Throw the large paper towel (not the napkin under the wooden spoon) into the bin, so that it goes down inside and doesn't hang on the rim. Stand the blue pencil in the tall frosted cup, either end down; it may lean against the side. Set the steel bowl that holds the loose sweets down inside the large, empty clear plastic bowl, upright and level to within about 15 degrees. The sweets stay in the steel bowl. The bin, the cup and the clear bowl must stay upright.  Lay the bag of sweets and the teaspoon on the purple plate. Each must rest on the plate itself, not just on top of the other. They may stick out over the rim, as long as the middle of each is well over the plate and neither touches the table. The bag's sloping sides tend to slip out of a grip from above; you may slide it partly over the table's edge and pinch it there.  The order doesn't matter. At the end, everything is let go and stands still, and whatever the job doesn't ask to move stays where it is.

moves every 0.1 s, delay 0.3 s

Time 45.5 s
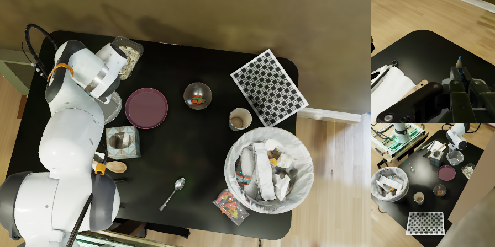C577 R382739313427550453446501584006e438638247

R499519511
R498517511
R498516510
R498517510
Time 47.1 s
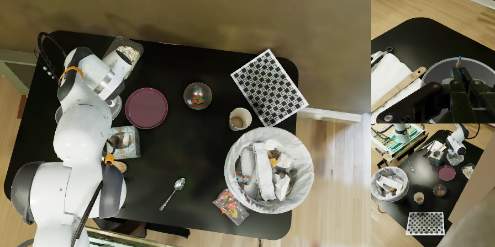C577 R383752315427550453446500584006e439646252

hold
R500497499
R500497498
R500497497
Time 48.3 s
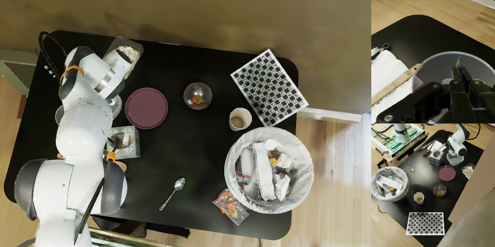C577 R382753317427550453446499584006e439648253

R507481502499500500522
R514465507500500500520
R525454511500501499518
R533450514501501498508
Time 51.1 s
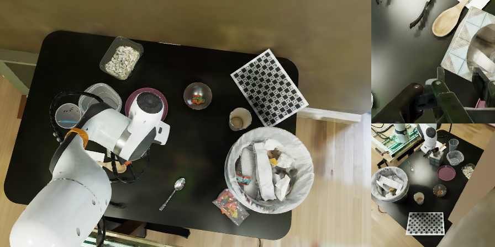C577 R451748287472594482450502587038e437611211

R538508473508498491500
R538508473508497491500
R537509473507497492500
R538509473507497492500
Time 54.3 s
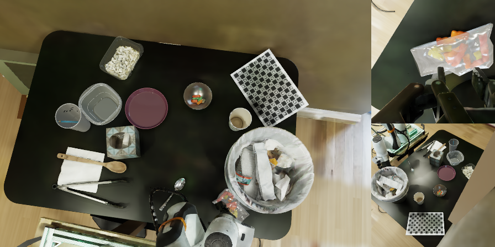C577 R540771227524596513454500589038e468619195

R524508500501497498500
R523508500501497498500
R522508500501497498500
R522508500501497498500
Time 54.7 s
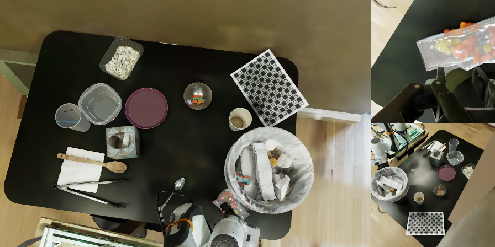C577 R545772226525596514453500588038e471621194

R520507500500497498500
R517507501500497498500
R514506502500497498500
R513506502500497498500
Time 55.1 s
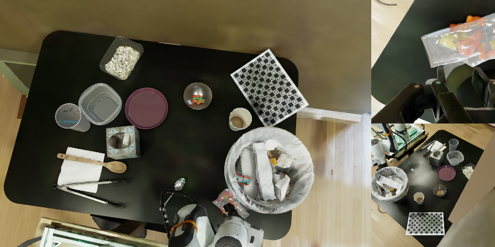C577 R548773225526596514454499589038e473622193

R512505501500497498500
R512505501500497498500
R511505501500497499500
R508505500
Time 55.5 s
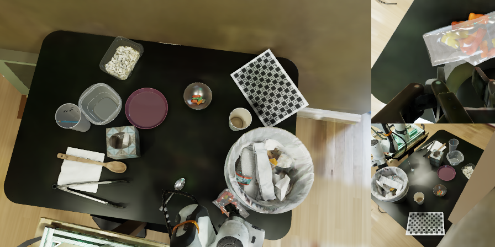C577 R549773226526596514453499588038e474623193

R505503500
R502501501
hold
R498498502
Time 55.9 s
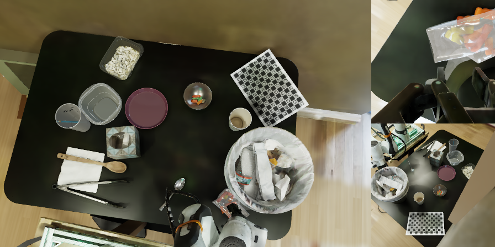C577 R551775226526595515451500587038e476624193

R498498501
R498498499
R498498499
R498498498
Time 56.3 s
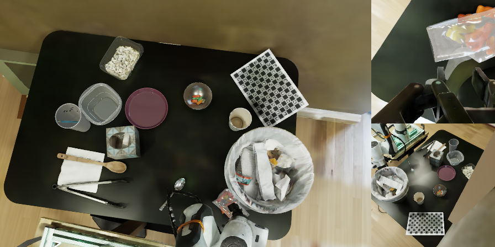C577 R552775226526595515451500587038e477625193

R498498499
R498498499
R498498499
R506507508503501495500
R515516517505501490500
R519525523507501487500
R518537523506501489500
R519545519505501492500
R519543512503502495500
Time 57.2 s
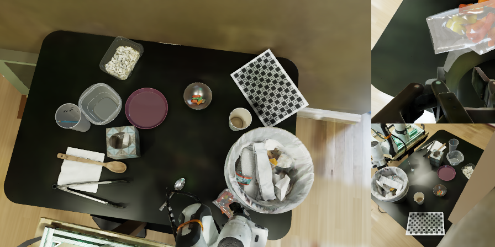C577 R555775228533593518451500587038e479627193

R519539507501502497500
R517531504
R515524503
R512519503
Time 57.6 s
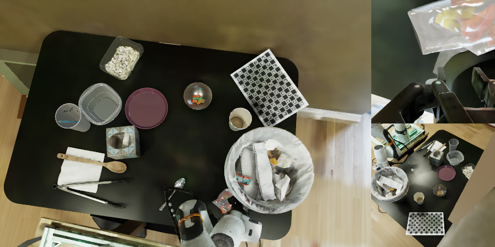C577 R557784234539589524450499587038e487636196

R510516502
R507513500
R504511498
R502509497
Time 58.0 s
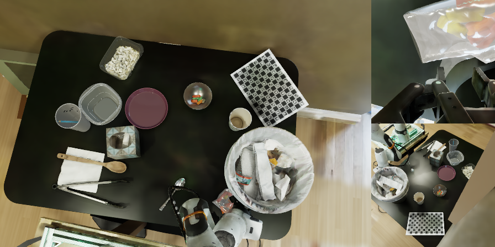C577 R559789235540588524451499587038e491642197

R501508496
R499507495
R497507494
R492507492
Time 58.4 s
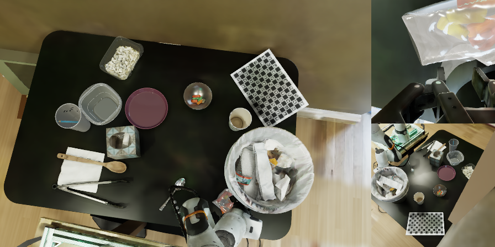C577 R560791235540588524451498587038e492643197

R487507490
R482506487497501502500
R479506485496501504500
R476504481494504507500
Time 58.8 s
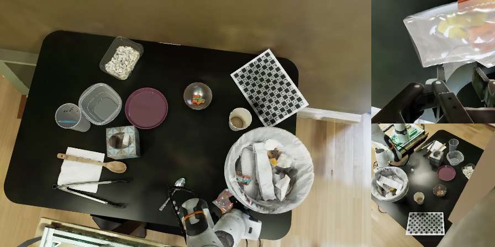C577 R559791234541588524451499587038e492643197

R474501478493508510500
R472500476492513512500
R470499477492518514500
R468499478493521514500
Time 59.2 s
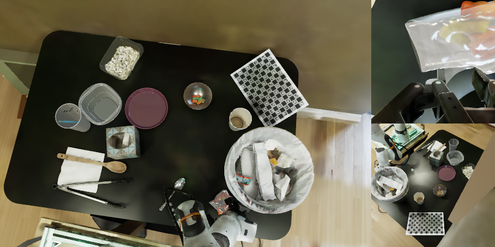C577 R554792231538590522452499588038e491642198

R467499479494522514500
R466499480495523514500
R466499480496524514500
R465500481497524515500
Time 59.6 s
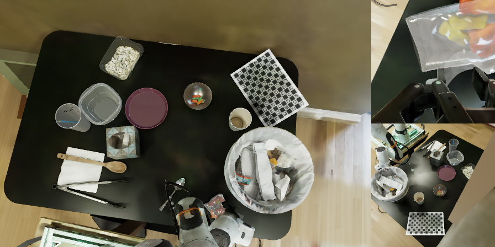C577 R547793226531594512466500594038e486637202

R465500483498524515500
R464500485498524515500
R465500487499523514500
R472499491499518511500
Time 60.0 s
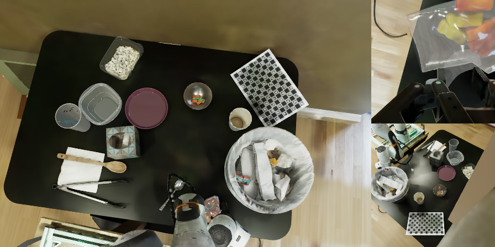C577 R539793221520598504486499599038e481633207

R474499493499516509500
R476499494499514508500
R477500495500514508500
R480500496500512507500
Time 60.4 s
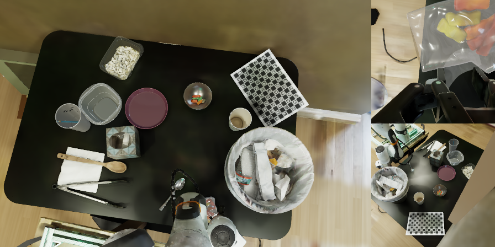C577 R532793218510600501504499600038e478631208

R481500496500511506500
R481500497500511505500
R481500498500511505500
R480501499500510505500
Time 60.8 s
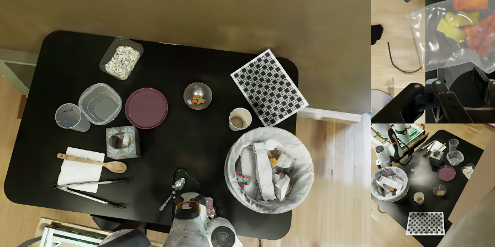C577 R528793217505600500514499599038e477630208

R483501501500508505500
R486501501500506504500
R488501502500505504500
R488500502500505504500
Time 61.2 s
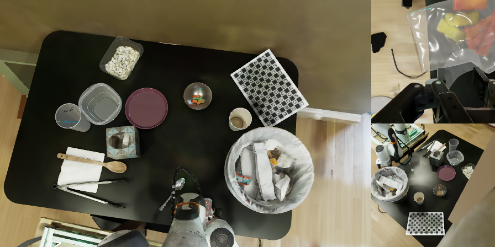C577 R526793216503600500521499598038e477629207

R489500502500504504500
R489500502500504503500
R491500502500503503500
R494500501
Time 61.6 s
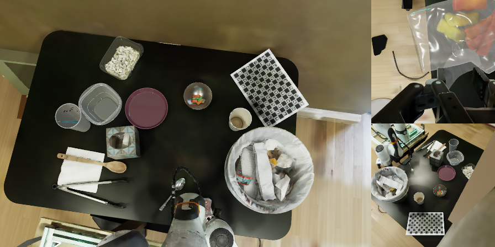C577 R525793216503600500523499597038e476629207

R497500500
hold
R502500498
R502500498
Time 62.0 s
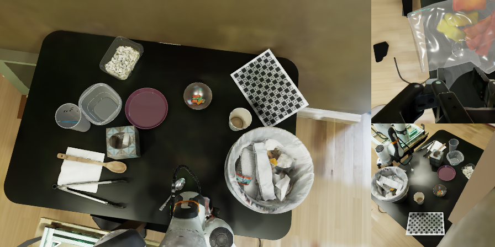C577 R522793217500600500526500597038e475628208

R502500498
R502500498
R502500499
hold
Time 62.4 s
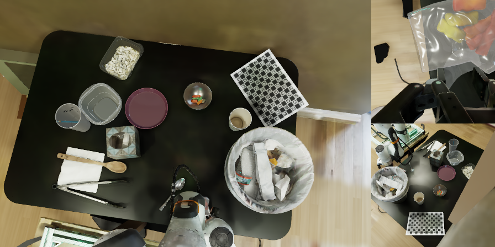C577 R522793217499600500526500597038e475628208

hold
hold
hold
R504492500
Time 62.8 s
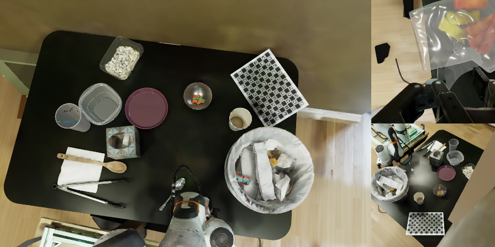C577 R522793216499600500526500596038e475628208

R506484499
R504471500500496499500
R502460502500493499500
R497462504500485500505
R492469505501479500505
R489479504501474500500
R489487501500471500500
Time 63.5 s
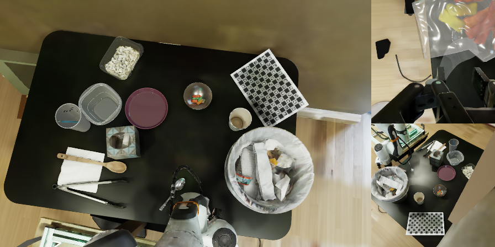C577 R524788216500600499522501597039e471625208

R489492501500470500500
R491493502500470500500
R492493504501470500500
R493492504501470500500
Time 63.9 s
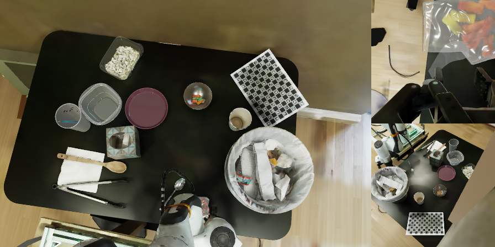C577 R522782218500600499499501600043e466620205

R494492504501470500500
R494492504501469500500
R494492504501469500500
R493492504501469500500
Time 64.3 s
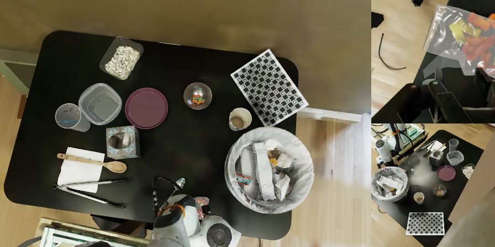C577 R519781219499600499471501596043e464619204

R493491504501470499500
R493491504502470499500
R494491505502470499500
R495491505502469499500
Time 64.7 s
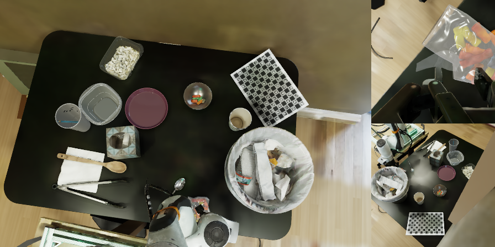C577 R517780221499600499445501583043e464618203

R495491504501469499500
R495491504501469499500
R495491505501469499500
R495491505501469499500
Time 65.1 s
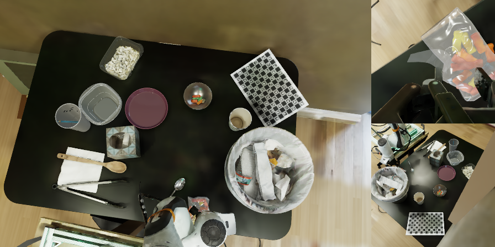C577 R515779222499600499424500565043e463617201

R495491505501470499500
R494491504501470499500
R494491504501469499500
R494491504501469499500
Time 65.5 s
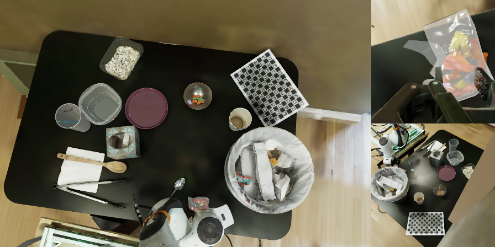C577 R513778224499600499408500540043e462616199

R496491504501474499500
R498492503501480499500
R499493501501487499500
R500494500501491499500
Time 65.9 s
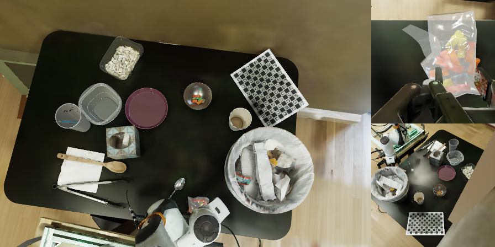C577 R511777225499600499401499513043e461615198

R501494500501494499500
R502494500501496499500
R502494501501496499500
R502495501500496499500
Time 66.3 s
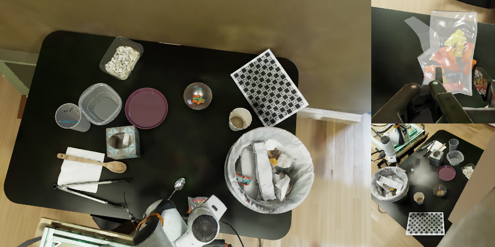C577 R510777226499600499400499502043e460615197

R501495500
R501497500
hold
hold
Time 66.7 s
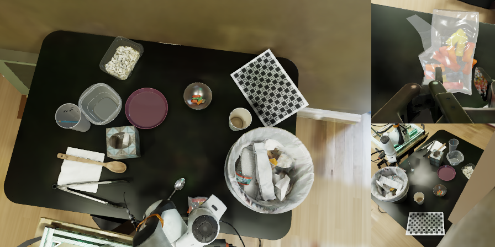C577 R510776226499600500400499499043e460615197

hold
hold
hold
R499505515506501500500
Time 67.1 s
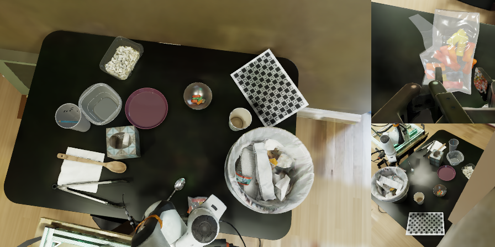C577 R510775226500600500400500497043e459614196

R499509530512502500500
R500513539516502500500
R501520543518502500500
R502526545519502500500
R503528545519503500500
R505535538515503500500
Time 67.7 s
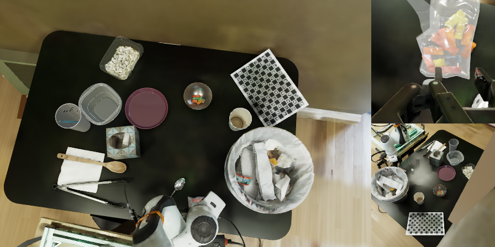C577 R509776233499600508400499497043e462615194

R507540530511503500500
R507537522507503500500
R508532516505503500500
R508527511503502499500
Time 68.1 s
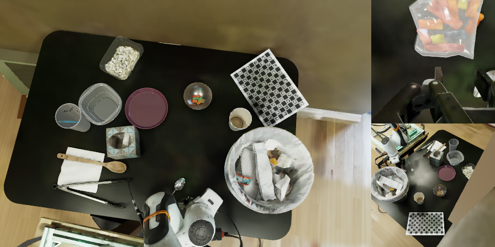C577 R508781242499597522400500497043e472621190

R508523508502502498500
R508519506
R507517504
R507514502
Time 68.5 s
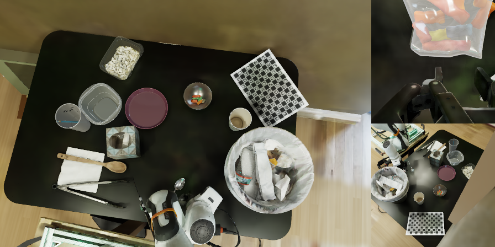C577 R508788246498596527400498498043e481628190

R507512500
R507510499
R506509498
R506509498
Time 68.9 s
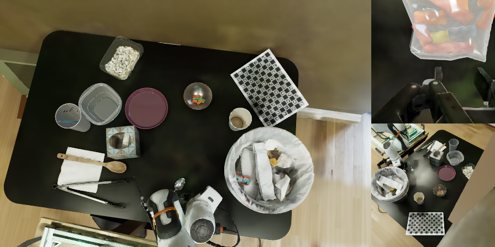C577 R508790246498596528400498498043e483631190

R506508497
R505508494
R505508491
R504508486500501499500
R503507482
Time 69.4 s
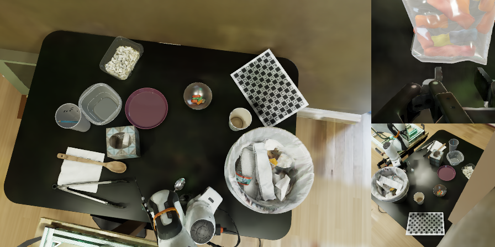C577 R508791246498596527400499498043e483631190

R502507480500499499500
R501506481
R500506483499499499500
R500505489
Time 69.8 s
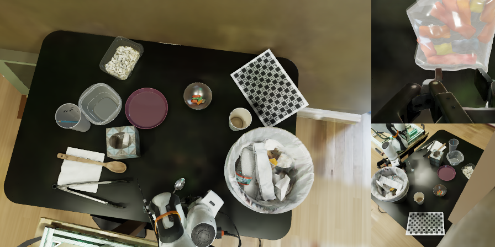C577 R509791242498596527400499499043e484631188

R499505490498499499500
R499505489497499499500
R499505487495498499500
R499504485494498499500
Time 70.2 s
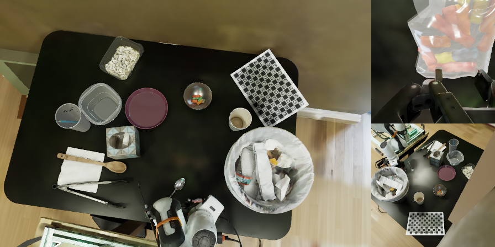C577 R509791239498596527400499497043e484631186

R499504487494498499500
R498503489495499499500
R498503491497500500500
R498504492
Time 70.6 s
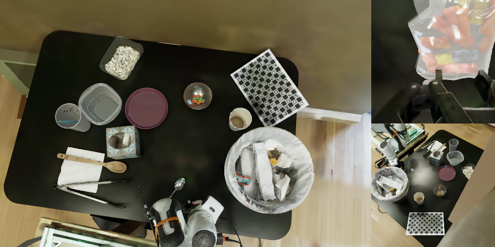C577 R509792237499597525400500496043e483630187

R499504493
R499504493
R499503495
R499503497
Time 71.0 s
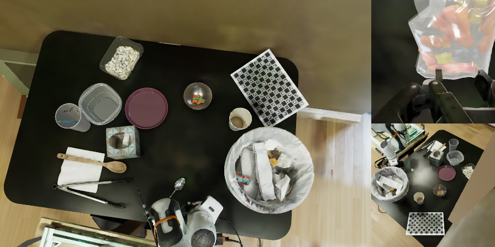C577 R509792236499597523400500495043e482629189

R498503498
R498503499
R498502499
R499502499
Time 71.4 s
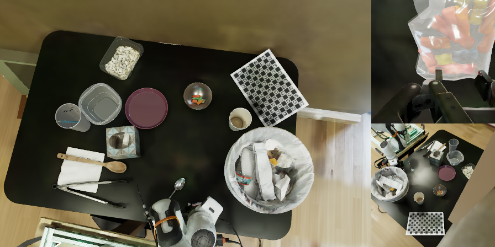C577 R509792234499598522400500494043e482629189

R499502499
R499502500
R499502500
hold
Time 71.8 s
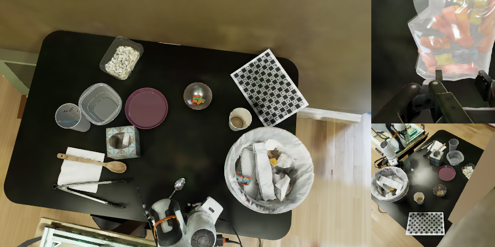C577 R509792234499598522400500495043e482629189

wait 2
R500501502
R500501502
R500501502
R501500502
R501500502
R502499502
R502499502
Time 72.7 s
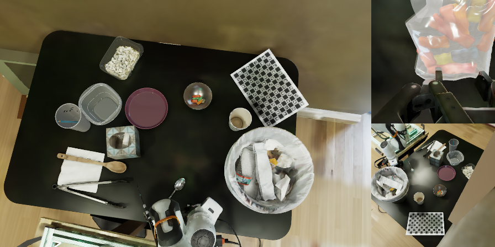C577 R509793234498598521400499495043e482629189

R503499502
R502491504
R502484506
R503469502499500499540
R503455497497501499540
R504459478492503499540
R502469460486505498531
R499480452484506498522
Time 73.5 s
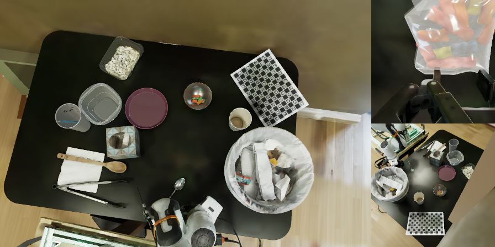C577 R509791235498598522400499495051e481628190

R498487451482506498512
R498490454482506499500
R499491457483506499500
R499492458484506500500
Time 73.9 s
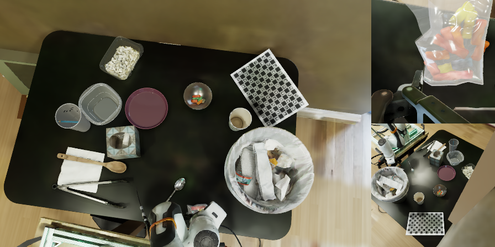C577 R510785224499599510400499500086e472621193

R499494458485506500500
R499504469488504500500
R500514480492503500500
R499515491495501500500
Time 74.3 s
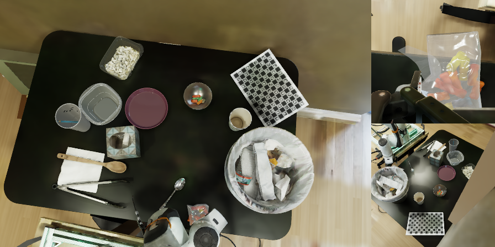C577 R511785210499600492400499507088e466620203

R501520497
R505521501
R506519504
R506519505
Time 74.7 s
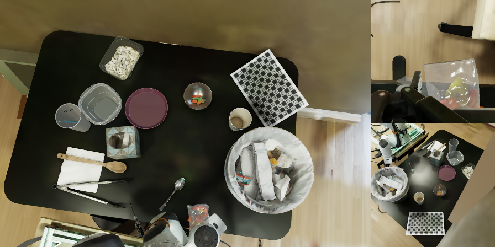C577 R509788203497599483401499511088e467622207

R505517507
R505512508
R504511508
R504510507
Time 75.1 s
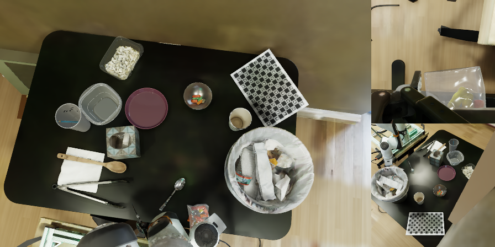C577 R509793202497598481401499511088e471626211

R504510507
R504511507
R504509507
R504507507
